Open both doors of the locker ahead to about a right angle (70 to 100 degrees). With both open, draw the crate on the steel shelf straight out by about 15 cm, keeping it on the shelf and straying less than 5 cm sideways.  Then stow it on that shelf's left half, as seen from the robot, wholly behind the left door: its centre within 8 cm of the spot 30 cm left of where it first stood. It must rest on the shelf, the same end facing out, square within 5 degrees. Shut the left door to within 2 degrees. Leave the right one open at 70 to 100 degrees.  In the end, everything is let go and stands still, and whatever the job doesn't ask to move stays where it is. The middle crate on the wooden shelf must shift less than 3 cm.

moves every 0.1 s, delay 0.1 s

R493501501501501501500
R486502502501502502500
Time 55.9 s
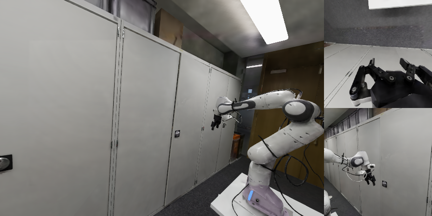C505 R644572521505597525420519443088e693501396

R465506506503505506500
R447509509505508509500
R428514512506511512500
R418517514506512514500
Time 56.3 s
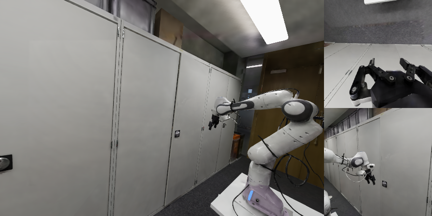C505 R636573522501596529417517447088e691500398

R413518517506513515500
R413519519506514516500
R414518523507515515500
R414517527508515515500
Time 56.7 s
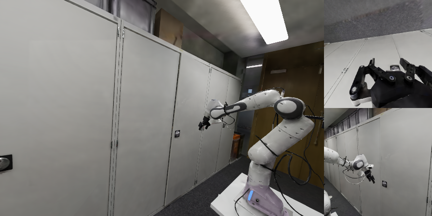C505 R612578525492593537409508458088e684497405

R415517533510515512500
R418518540512514508500
R422520545513514505500
R424520547514513505500
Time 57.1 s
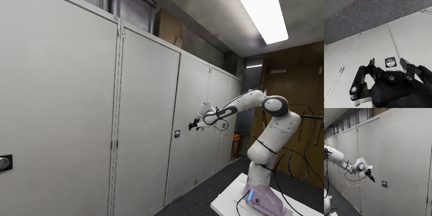C505 R588583531488587549404502472088e673496417

R431519546513512505500
R436516545511511505500
R447512540509509505500
R456509535508509503500
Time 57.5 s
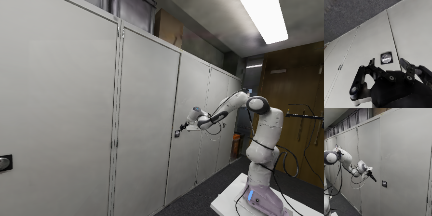C505 R570590540490579561402501482088e662498433

R468504528506507502500
R475501520505506501500
R484498514504504500500
R490496510503503500500
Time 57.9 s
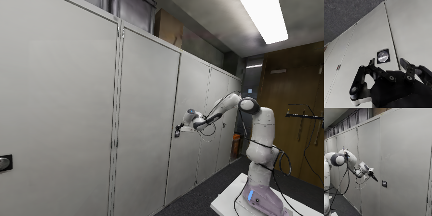C505 R561593546491576565401499488088e657501443

R494496508502502499500
R496496506
R497496506
R497496505
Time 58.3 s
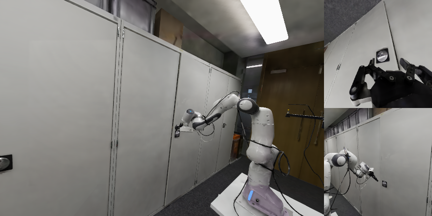C505 R560593547492575565401499489088e656502444

R496497504
R497499503
R498500502
hold
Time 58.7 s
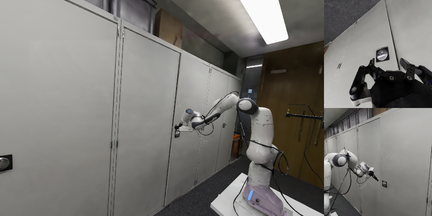C505 R559592548493575566401500490088e655502445

hold
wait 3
R497494504
R492489508
R485482516
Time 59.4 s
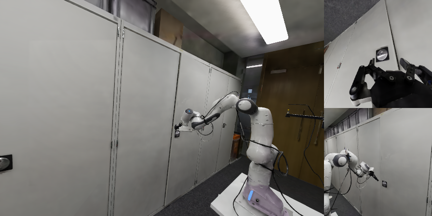C505 R559591549493574567400500490088e655503446

R478478521
R475483523
R475489523
R479498521497499500500
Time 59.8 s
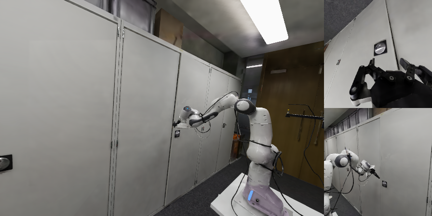C505 R554584555494572569400500491088e653504448

R484502519497498500500
R492504515497498500500
R499503513497498499500
R506502512497499499500
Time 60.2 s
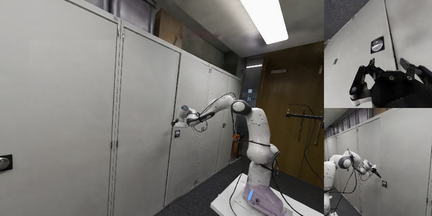C505 R550584560493573568400499491088e650507453

R511501511497499499500
R512500510497498499500
R511500508497498500500
R507500505497498500500
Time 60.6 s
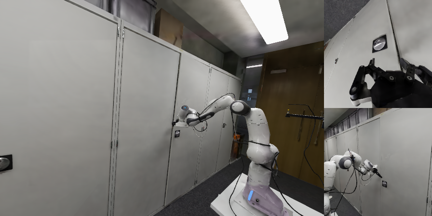C505 R553584563495573568400501492088e650508454

R505500503497498501500
R505500503498498501500
R505500503498498501500
R505500503498498501500
R505500503498498501500
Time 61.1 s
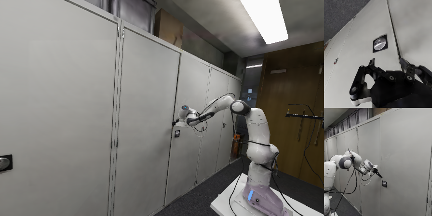C505 R553584564495573568400501491088e650508454

R505500503
R505500502
R506500502
R506499501
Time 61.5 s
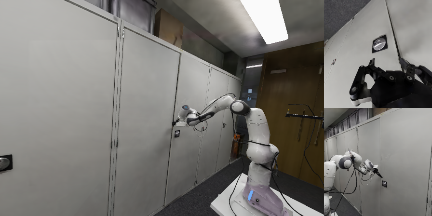C505 R553584564492574567401499489088e651508455

R506499501
R506499501
R506499501
R511499496
R515499492
R522499483500504499500
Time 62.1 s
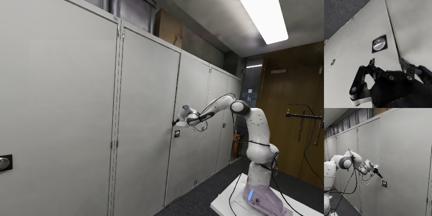C505 R553584564491574566401499489088e651507454

R529499475500506498500
R531499472500508499500
R531499472500508499500
R529499474500508499500
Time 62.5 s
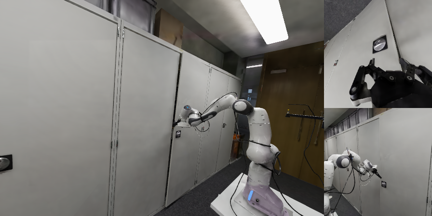C505 R557584559493575566400499490088e653505450

R527499477501509499500
R525499479501509499500
R523499480501509499500
R511498476501509498500
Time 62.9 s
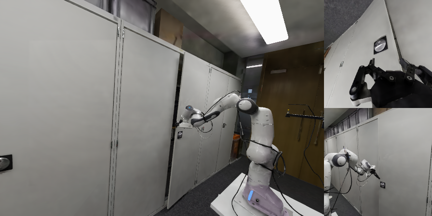C505 R561584553495575566400498494088e656502445

R498497470502509498500
R483496476503510498500
R468495481503510499500
R464492499504510500500
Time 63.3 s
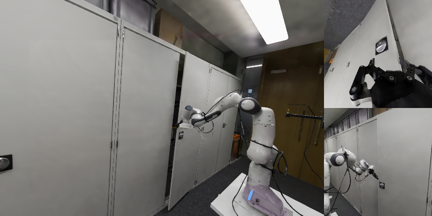C505 R564584548502575567400501503088e656501442

R464490516505510501500
R480492526505509501500
R495495528505508501500
R503495514504505500500
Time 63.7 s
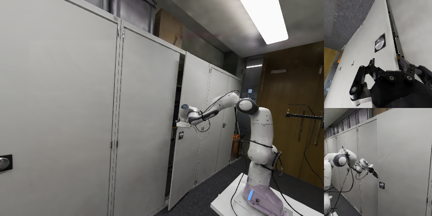C505 R562581551509573568401501512088e653503444

R506492499504503500500
R506489486504501500500
R511486478505501500500
R516484471505501500500
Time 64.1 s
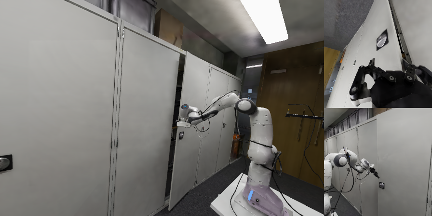C505 R565580554511572568401501515088e653503445

R520482467504501500500
R523480464504500500500
R525480462
R528480458
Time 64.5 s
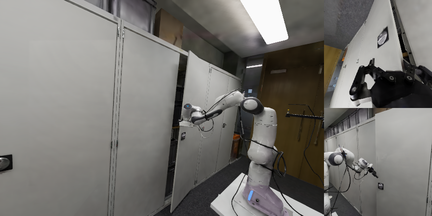C505 R571576548512570570401502516088e658500437

R531479456
R536477453
R540475451
R549471447501497501500
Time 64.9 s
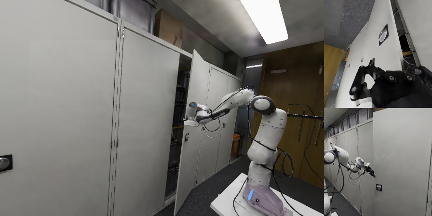C505 R581571539513570570402501518088e666497424

R556468444501496501500
R564465442501495501500
R570463441502495501500
R574464443502495501500
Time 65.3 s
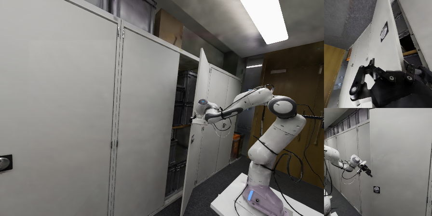C505 R598563528512571570401501517088e679497406

R576465445502495500500
R579468449502495500500
R580470453501495500500
R582479457501495500500
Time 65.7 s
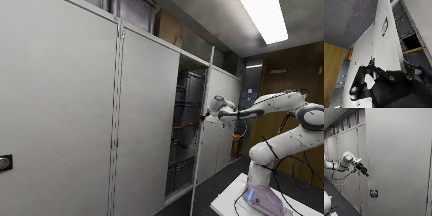C505 R622552516510570571401500515088e699508385

R582487461501494500500
R583494466501494500500
R584498471501494500500
R585499477502494500500
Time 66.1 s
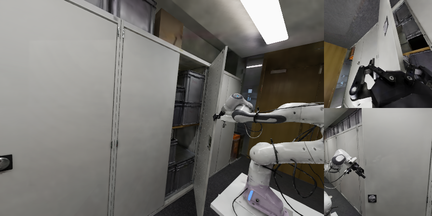C505 R648548508508571570401500512088e715526370

R587498483503495499500
R590497490503496498500
R593497494503497497500
R594496500503498497500
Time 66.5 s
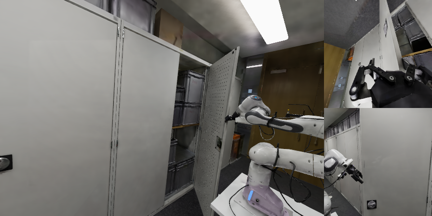C505 R673548504502571570400497506088e724548361

R594496504503498496500
R594496510502499496500e491517488
R595495514501499496500e491498494
R595493520500499496500
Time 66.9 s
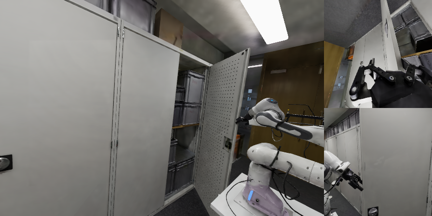C505 R699550505499570572400496502088e724561356

R594491525500500496500
R589491530500500495500e505460515
R583491534499501495500e508453521
R574491535498502494500
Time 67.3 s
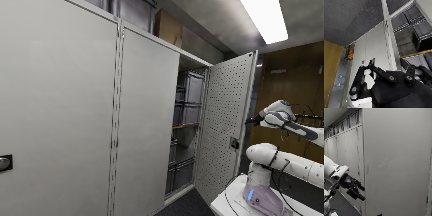C505 R723550509495568573400494498088e724562355

R568492534497503494500
R559492534497502493500
R552491533498502494500
R540491529498502494500e514466526
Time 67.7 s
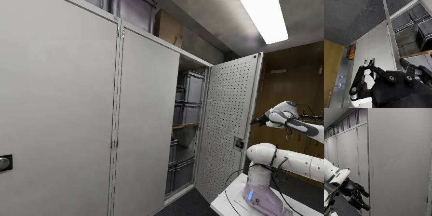C505 R740550515495568573400495498088e726556359

R532490525498502494500e510469523
R523490519498502494500
R517490516498502494500
R512491514499502495500
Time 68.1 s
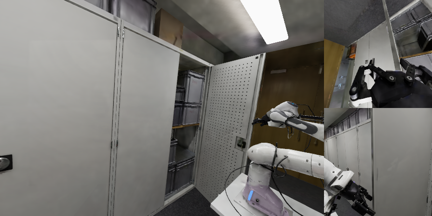C505 R747550518496569573400495498088e729552363

R510491513499502495500
R509492513499502496500
R509492512499502496500
R508493511499502496500
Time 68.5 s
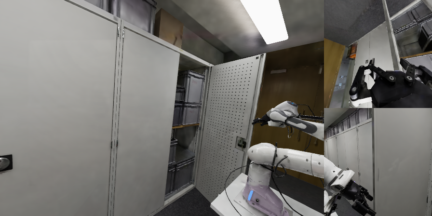C505 R748549519497569573400496499088e729551363

R506495509499502497500
R503497505
R502498502
hold
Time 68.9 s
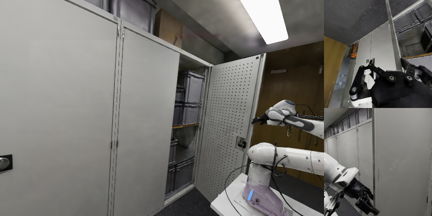C505 R749548522499570572400500499088e730547366

R501499498
R500499497
R500499497
R500499497
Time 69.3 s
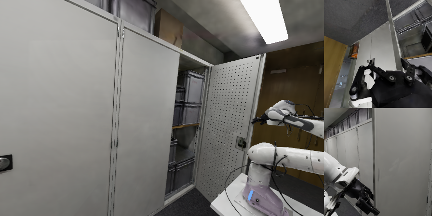C505 R749548522500570572400500500088e729546366

R499499497
R499499497
R499500497
R499500497
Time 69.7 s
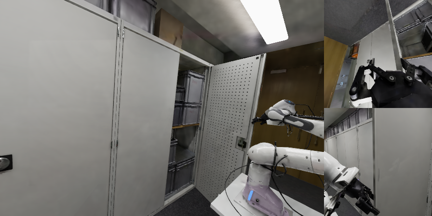C505 R750548522500570572400500501088e729546366

R499501498
R499501498
R499501498
R499502498
R499502498
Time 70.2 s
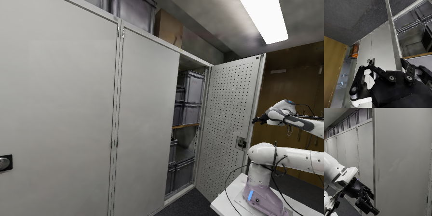C505 R750547522500569572400499501088e729547366

R499503499
R499503499
R499503499
R498502500
R498502500
R499501500
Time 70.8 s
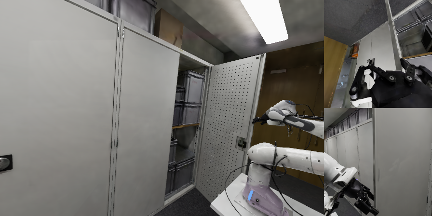C505 R750547522500569572400499501088e729547365

R499501501
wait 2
R494500495500498499500
R488500489
R470498479500497500500
R454496471500497500500
R439494467499497501500
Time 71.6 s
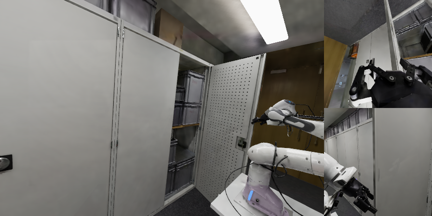C505 R746548519500570572400501499088e728549363

R428493467498498502500e466505473
R417493467494499503500e465495477
R410493468491500503500
R406493469489500502500
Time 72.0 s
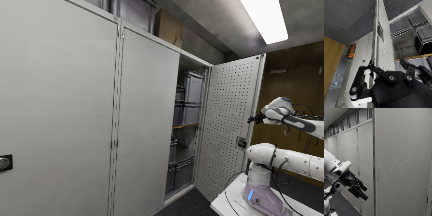C505 R725545510499572570400502496088e721551357

R404492470488500502500
R403493473489500503500e481477500
R402492475489500503500e485472505
R400495484488500503500
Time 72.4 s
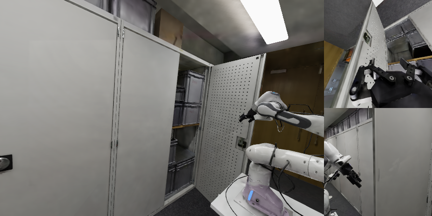C505 R697542500499578562400503495088e714547354

R398498491487500503500
R396503504486500503500
R395505514485500502500
R397510528486495502500
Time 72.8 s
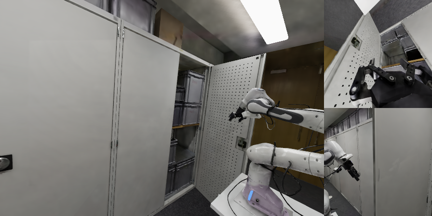C505 R669543495499583555400502495088e711538358

R398513541487491501500
R403519555488487501500
R407524564489486501500
R414529573489486501500
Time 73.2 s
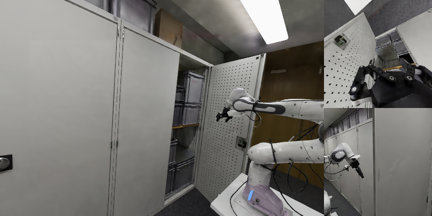C505 R644549503497588547401504486088e707519373

R419532579490486501500
R425535583490486502500
R428537586491486502500
R428540585491486501500
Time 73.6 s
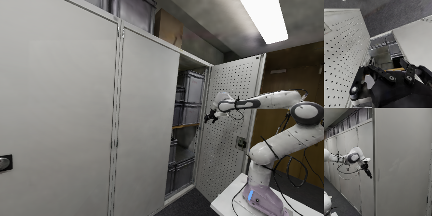C505 R624559522492592540404504472088e696502396

R428542583492485501500
R427543577493484501500
R428543572494483501500
R431542563499480505500
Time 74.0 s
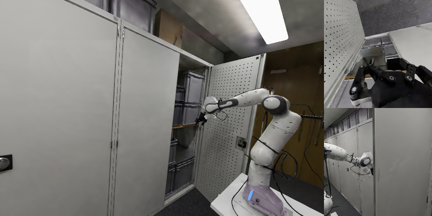C505 R607573541488594531409502458088e680496421

R433540556503477508500
R437539545506475511500
R441537537508474512500
R444536528509474513500
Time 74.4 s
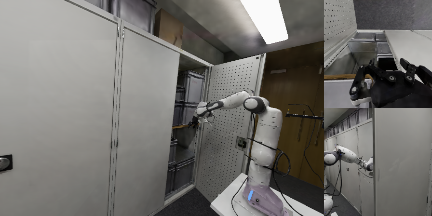C505 R590586554475593527422497437088e665498437

R445535522510474513500
R446536517510474513500
R448537515510474513500
R450537515510474513500
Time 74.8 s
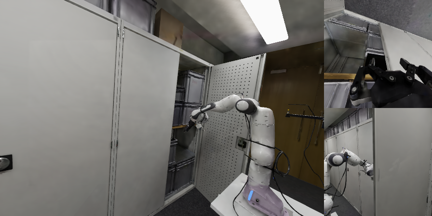C505 R574598555457587523444494417088e657502446

R452537516511475513500
R457533517510478512500
R461530517509481511500
R469521517507487509500
